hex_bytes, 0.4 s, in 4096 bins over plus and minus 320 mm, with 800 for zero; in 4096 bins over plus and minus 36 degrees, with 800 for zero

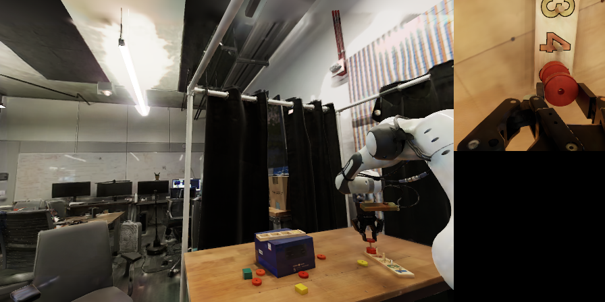R 658 317 915, 0 100 -1, -99 0 13, 36. Camera 392, 1 -14 99, 100 4 0

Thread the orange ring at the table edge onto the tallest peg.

801800816800800800FFF
